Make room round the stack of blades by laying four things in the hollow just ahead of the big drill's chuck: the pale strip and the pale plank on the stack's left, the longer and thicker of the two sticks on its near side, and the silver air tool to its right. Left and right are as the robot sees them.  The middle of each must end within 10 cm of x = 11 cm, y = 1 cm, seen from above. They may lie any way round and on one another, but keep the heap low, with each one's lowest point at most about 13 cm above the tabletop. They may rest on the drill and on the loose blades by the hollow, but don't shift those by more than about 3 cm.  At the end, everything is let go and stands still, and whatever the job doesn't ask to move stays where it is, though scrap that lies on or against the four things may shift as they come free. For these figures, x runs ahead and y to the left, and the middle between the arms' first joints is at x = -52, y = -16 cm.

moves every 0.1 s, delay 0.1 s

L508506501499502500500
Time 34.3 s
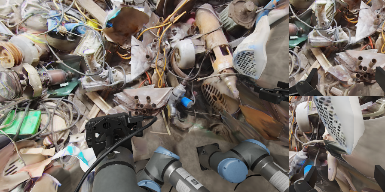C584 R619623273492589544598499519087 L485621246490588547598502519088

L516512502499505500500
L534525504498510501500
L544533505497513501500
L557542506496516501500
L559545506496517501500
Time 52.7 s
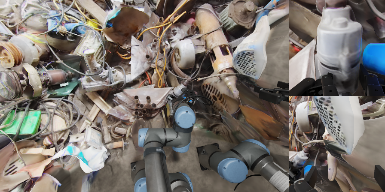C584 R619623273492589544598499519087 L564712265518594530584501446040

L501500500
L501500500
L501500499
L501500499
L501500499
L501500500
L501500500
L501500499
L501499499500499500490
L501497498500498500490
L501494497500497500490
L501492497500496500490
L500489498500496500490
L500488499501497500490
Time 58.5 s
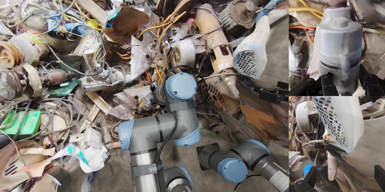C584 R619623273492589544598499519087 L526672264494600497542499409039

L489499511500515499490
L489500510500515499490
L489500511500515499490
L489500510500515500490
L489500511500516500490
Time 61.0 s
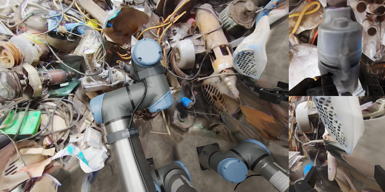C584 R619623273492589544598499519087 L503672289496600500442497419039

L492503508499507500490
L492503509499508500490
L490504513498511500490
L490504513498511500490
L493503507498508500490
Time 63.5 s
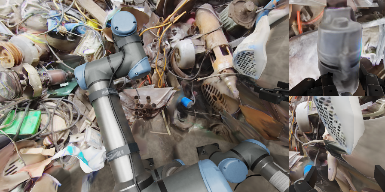C584 R619623273492589544598499519087 L489685309498600494404496472039

L499513501498504498490
L499513501499503499490
L500514500
L500517500499502499490
L501516499
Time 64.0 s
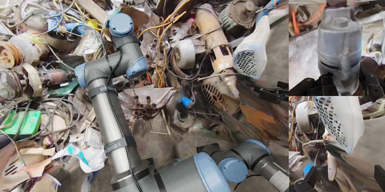C584 R619623273492589544598499519087 L489691310499600493403497476039

L501512498
L500511498
L500511498
L500512499
L500511498
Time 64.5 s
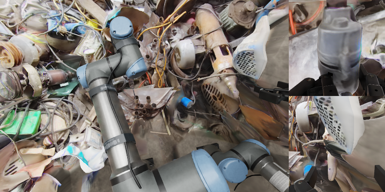C584 R619623273492589544598499519087 L489695311499600493403498477039

L501510498
L501510498
L501509498
L501508498
L501507498
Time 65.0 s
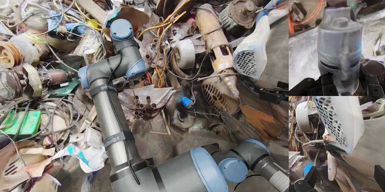C584 R619623273492589544598499519087 L489698311499600493403498477039

L500507498
L501507498
L501507498
L501506498
L501506498
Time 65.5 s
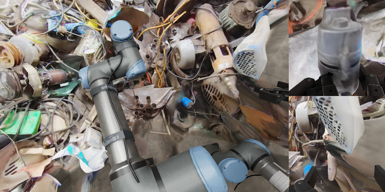C584 R619623273492589544598499519087 L489700311499600493403498477039

L501505498
L501505498
L501505498
L501505498
L501505498
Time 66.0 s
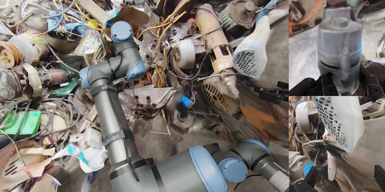C584 R619623273492589544598499519087 L489701311499600493403498477039

L501505498
L500506498
L501506498
L501506498
L501505498
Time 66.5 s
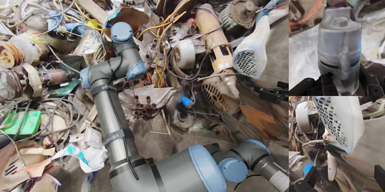C584 R619623273492589544598499519087 L489702311499600493403498477039

L501504498
L501503498
L501503498
L501503498
L500502499
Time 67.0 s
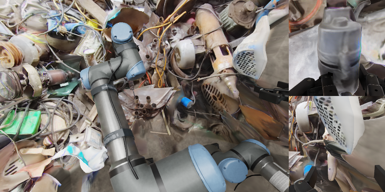C584 R619623273492589544598499519087 L489703310500600492403498477039

hold
hold
hold
L500500500500500499514
L500500500500500499511
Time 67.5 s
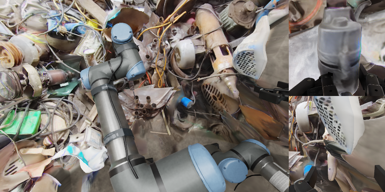C584 R619623273492589544598499519087 L489704310500600492403498477039

L500500500500500500511
L500500500500500500505
hold
hold
hold
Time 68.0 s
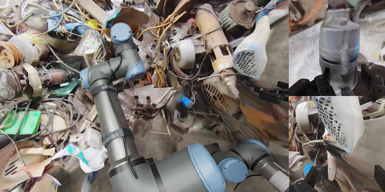C584 R619623273492589544598499519087 L489703310500600492403499477050

hold
L500491499
L500482498
L501469496
L501463495
L504451487
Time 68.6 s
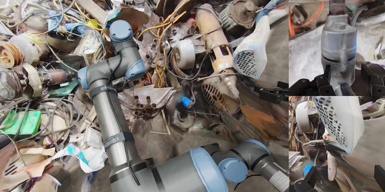C584 R619623273492589544598499519087 L489695309501600492403499477050

L506444482
R492505498500498500500 L511435474
R484510497500497500500 L512433472
R466521493500494500500 L515432468505500501505
R456528491500492500500 L517434467509499503505
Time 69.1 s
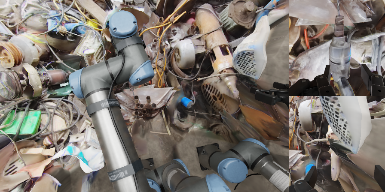C584 R614626272491590544598499522087 L494667298500600493403499477051

R443537488500489500500 L520435464512498503509
R440539487501488501500 L520436464511497503500
R436540487501488501500 L521437463511498503509
R436539487501488501500 L521438463511498503505
R435537489500488500500 L522438463511498503509
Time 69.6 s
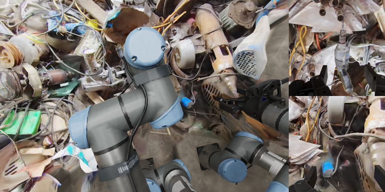C584 R587643266482589542592500539087 L503638282495599511403498474065

R433536489500487500500 L522438463511497502500
R432533492501488499500 L521438463511498503508
R431532492502489498500 L521437463511498503505
R430529494503490498500 L521436463511498503509
R429527495503490498500 L521436463511497503505
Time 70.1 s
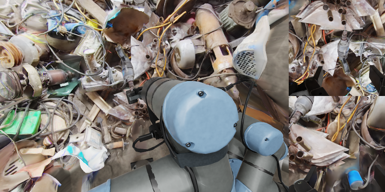C584 R556658262476589540583498555087 L512611265490596527405499470074

R428525497503490498500 L521436463511498503509
R428524497503490498500 L521437464511498503500
R427523497503490498500 L519441466510498503508
R427523497503490498500 L518446469509498502500
R427523497503489498500 L513460477507499502505
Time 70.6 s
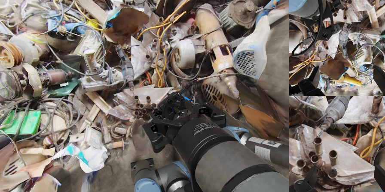C584 R523669260472587540574493567087 L521583249485589542406499467086

R427523496503489498500 L509471483505499501500
R428525493503490498500 L504487492
R429527491503491498500 L502494496
R431530487502499497500
R433531485502506495500
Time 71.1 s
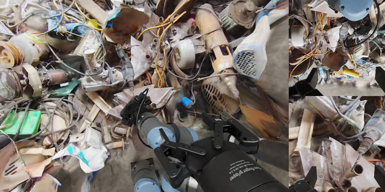C584 R491681257470587540563487576087 L523576245483587546406500466088

R435534481502512494500
R437535479502512494500
R443535480502511495500
R448533482502511495500
R465534494501507497500
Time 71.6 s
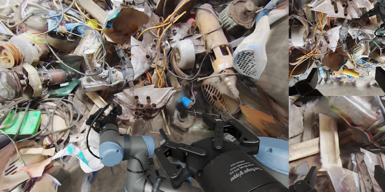C584 R465696248485587546575479563087 L524576245483587546406500466088

R476535503501504499500
R490531512
R493525512
R498513509
R499506504
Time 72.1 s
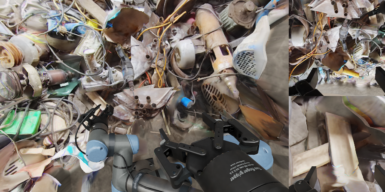C584 R458708251487587548576478561087 L523576245483587546406500466088

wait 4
R500504502
R499507504499499500500
R499509505499499500492
R499509505499499500492
R499508505499500501488
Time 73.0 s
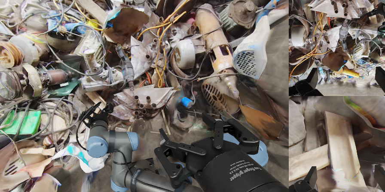C584 R458711252487587547576479562079 L523576245483587546406500466088

R498509506499500501495
R498509506499500501492
R499510506
R499508506499499500492
R499508506
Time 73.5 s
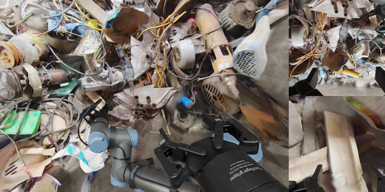C584 R457715255486588545576480562071 L523576245483587546406500466088

R498508505499499501494
R498508504
R499507503
R500507503
R500506503
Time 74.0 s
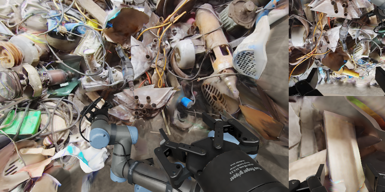C584 R456718257485588545576481563065 L523576245483587546406500466088

R500506503
R499505503
R499505503
R499504502
R499503502
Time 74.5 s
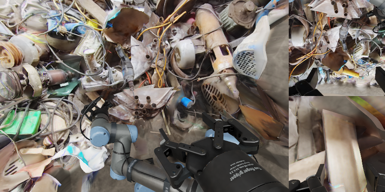C584 R456720258485588545576481563065 L523576245483587546406500466088

R499502501
R499503502
R500502501
hold
R500500500
